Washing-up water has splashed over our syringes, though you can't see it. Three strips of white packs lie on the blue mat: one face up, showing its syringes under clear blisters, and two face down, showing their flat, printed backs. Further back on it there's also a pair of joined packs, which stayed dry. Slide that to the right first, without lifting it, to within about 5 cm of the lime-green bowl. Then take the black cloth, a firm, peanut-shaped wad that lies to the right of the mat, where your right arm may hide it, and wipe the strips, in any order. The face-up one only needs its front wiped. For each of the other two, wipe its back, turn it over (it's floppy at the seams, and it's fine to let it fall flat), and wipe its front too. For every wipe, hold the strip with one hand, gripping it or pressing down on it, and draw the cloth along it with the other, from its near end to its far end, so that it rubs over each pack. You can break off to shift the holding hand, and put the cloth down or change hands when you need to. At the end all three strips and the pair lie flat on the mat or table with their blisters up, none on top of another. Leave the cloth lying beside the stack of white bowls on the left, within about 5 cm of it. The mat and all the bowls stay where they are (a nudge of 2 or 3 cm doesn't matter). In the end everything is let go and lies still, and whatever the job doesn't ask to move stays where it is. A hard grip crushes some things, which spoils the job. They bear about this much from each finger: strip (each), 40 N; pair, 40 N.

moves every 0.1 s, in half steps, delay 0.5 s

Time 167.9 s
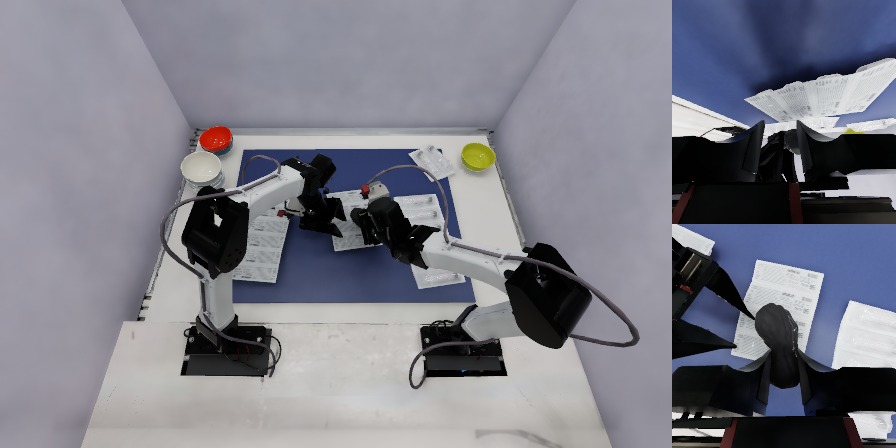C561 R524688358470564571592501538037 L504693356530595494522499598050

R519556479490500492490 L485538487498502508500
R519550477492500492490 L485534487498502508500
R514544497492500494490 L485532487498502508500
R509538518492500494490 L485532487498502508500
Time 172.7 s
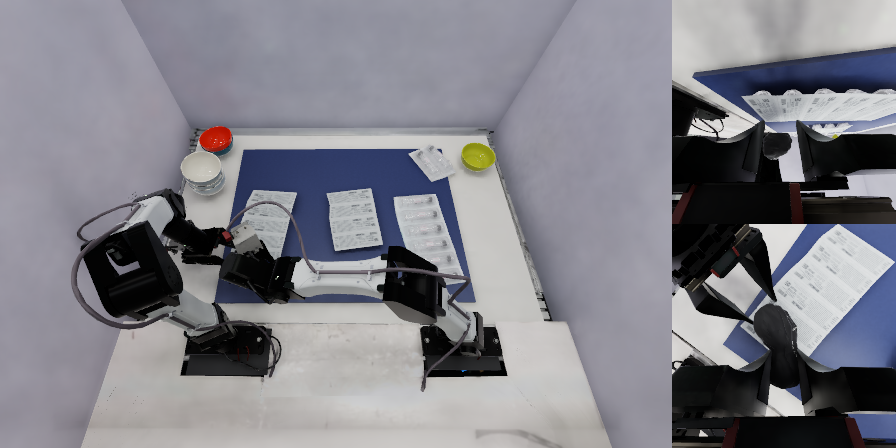C561 R446688328454563563582502558036 L428694334534594495513500599050

L502496504
L500498504
L500498504
L500498504
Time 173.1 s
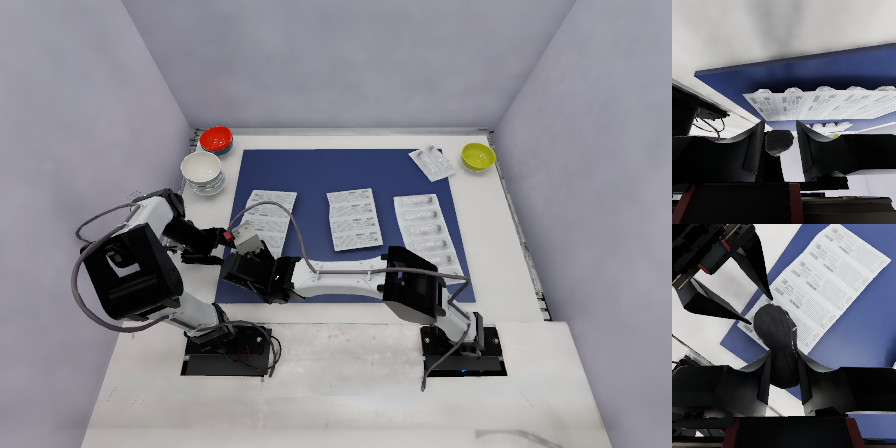C561 R447688328456564563582501557036 L428693333534594496513500599050

L498498504
hold
hold
hold
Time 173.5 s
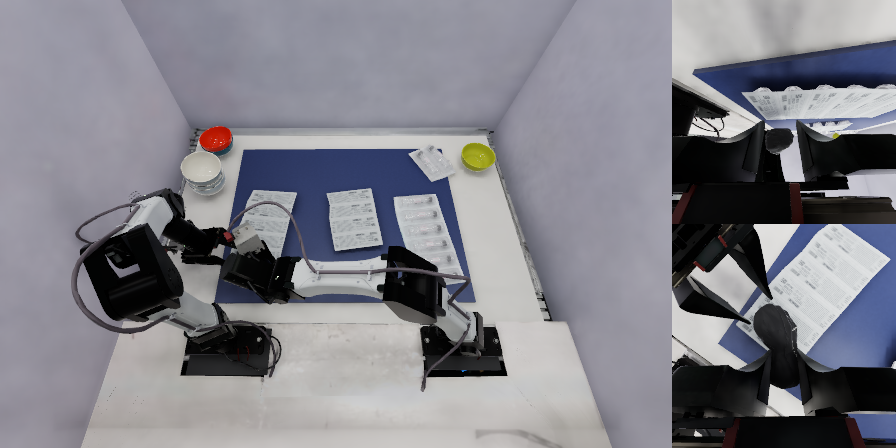C561 R448688328456564563582500557036 L429693334535594496513499599050

hold
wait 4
R500506500500504500490 L500510500
R500512502500508500490 L500518500
R502528504502520502490 L502538502
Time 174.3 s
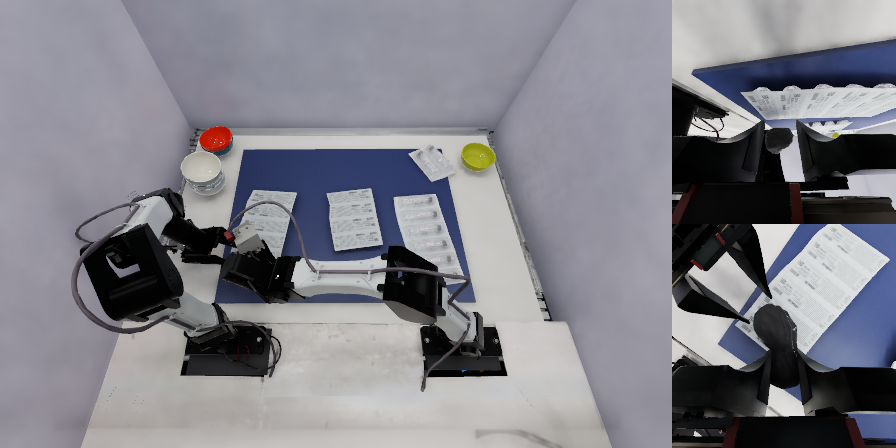C561 R448688328456564563582500557036 L429692334535594496513499599050

R502542508502530502490 L502558504
R504554504502530500490 L500572498496500502500
R506556502500526498490 L496576494494500504500
R510548495498516496490 L492562494496502506500
R506538490498508496490 L488550493496502510500
R505532488498504496490 L490538492496502510500
R507534488498502494490 L493532490494502508500
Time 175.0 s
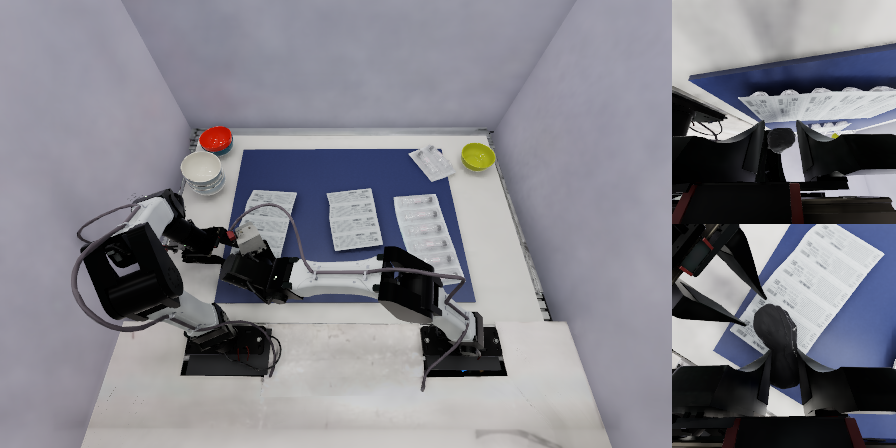C561 R448693330462563568587500549036 L428696335535594497513498599050

R511534523496498494490 L497528486494502506500
R517536557496492492490 L497526486494502504500
R520536587496488492490 L497526486494502504500
R525538607496484492490 L497526486492502504500
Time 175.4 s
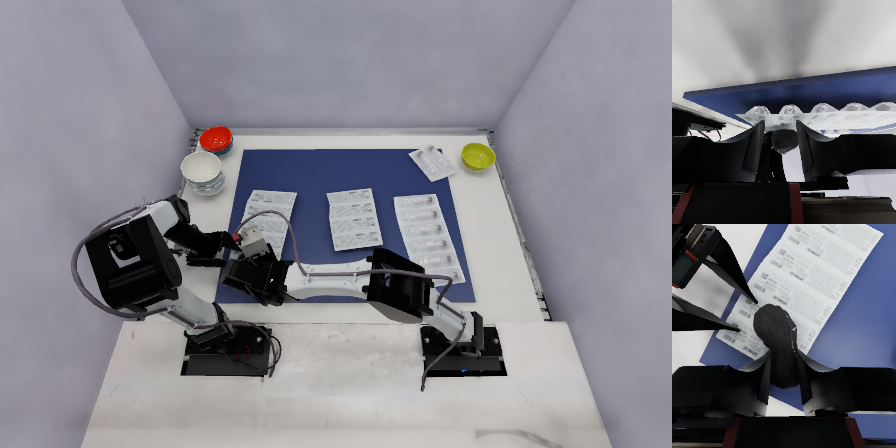C561 R450697331467563570590499544036 L428701335534594497513498599050

R527540607494482492490 L497524486492500504500
R519540595494476494490 L499522486492500504500
R510538585492474494490 L497520486494500504500
R506540580492472494490 L497518486494502506500
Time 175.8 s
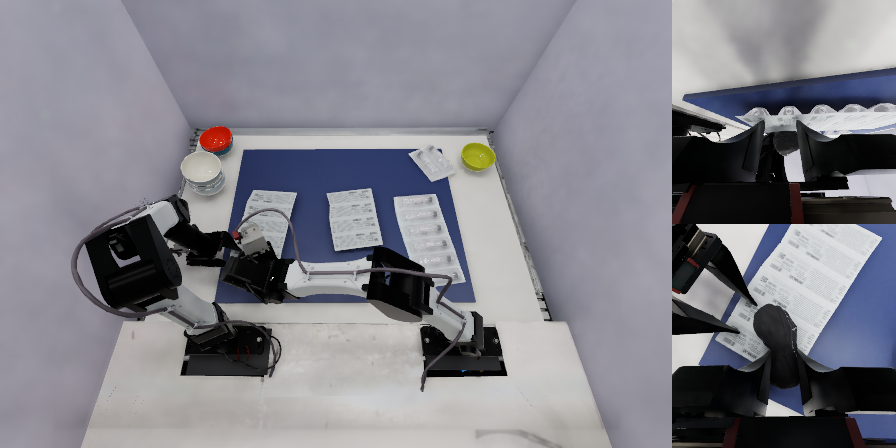C561 R450696337466563570590499544036 L428701335533594498513498599050

R508542586492472494490 L497518486494502506500
R507542592492472496490 L497518484492502506500
R509542595494474496490 L495518484492502506500
R507542594494474496490 L495518484492502506500
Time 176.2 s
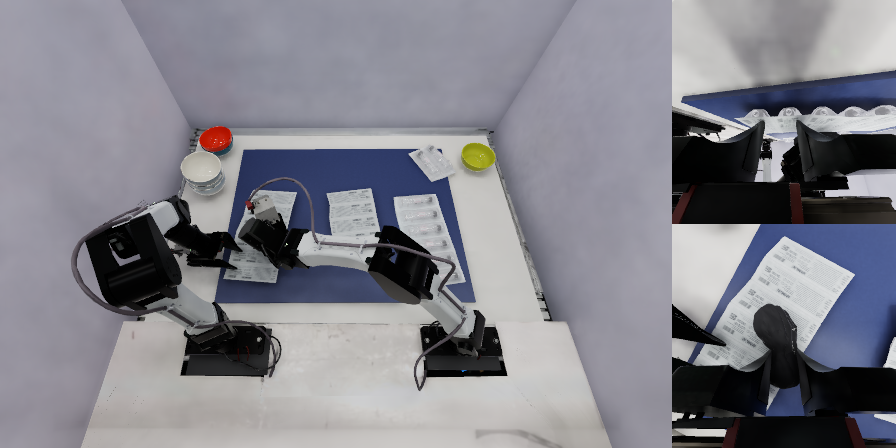C561 R454696357464563569588498547036 L428702335534594498513498599050

R505542590494472496490 L495518486494502506500
R504540588494472498490 L495518486494502506500
R506542584494472498490 L495518486494502506500
R508542584492472496490 L495518484492502506500
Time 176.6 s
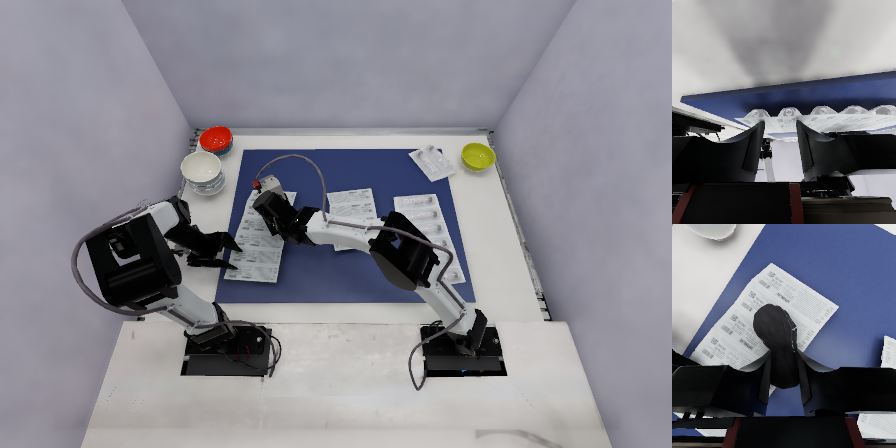C561 R457696374459563567585499553036 L428702335534594498513498599050

R505540562492474496490 L495518484492502506500
R502542542490476496490 L495518484492502506500
R496508508492480498490 L499506490494500502500
R482462491496482502490 L504494494496500500500
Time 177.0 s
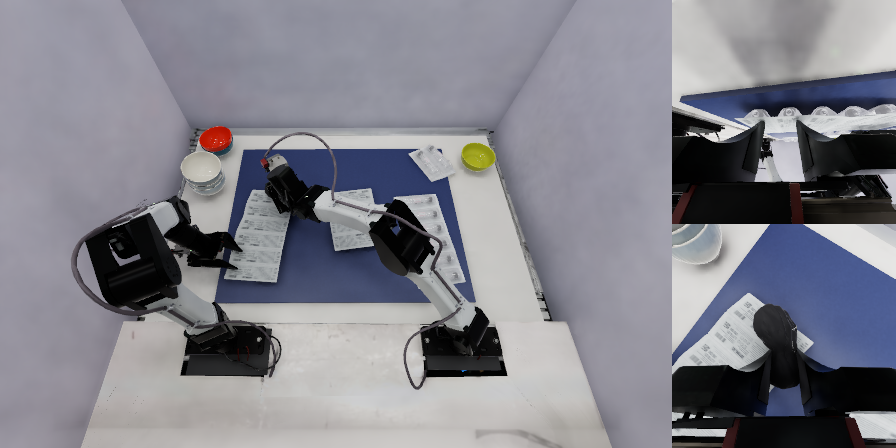C561 R459696390455561565582499558036 L428702335534594498513498599050

R494418466500484506490 L506458498496500498500
R504388450501486510490 L510422502
R545398406500492508490 L523412511501520514495
R572392377501496510490 L539410522508540530495
